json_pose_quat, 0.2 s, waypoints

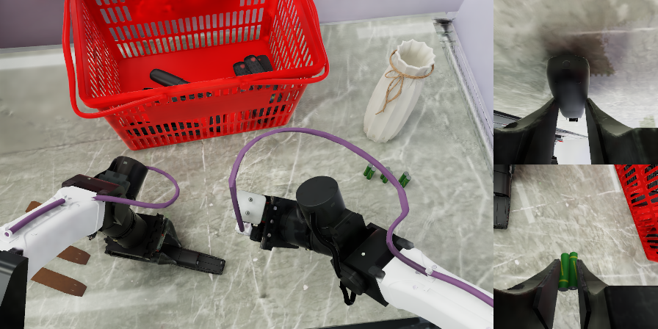R 286 -26 124, 42 72 -55, 89 -23 39, 19. L 251 145 21, -6 -23 -97, 97 -26 1, 32. Camera 14 0 870, 44 0 -90, -1 -100 0
{"right": {"position": [0.286, -0.026, 0.124], "rotation": [0.131, -0.635, -0.608, -0.458], "gripper": 0.019}, "left": {"position": [0.251, 0.145, 0.021], "rotation": [0.076, 0.788, 0.604, -0.094], "gripper": 0.032}}

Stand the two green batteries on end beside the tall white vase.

{"right": {"position": [0.305, -0.096, 0.114], "rotation": [0.023, -0.623, -0.710, -0.329], "gripper": 0.013}, "left": {"position": [0.253, 0.149, 0.023], "rotation": [0.027, 0.788, 0.614, -0.027], "gripper": 0.000}}
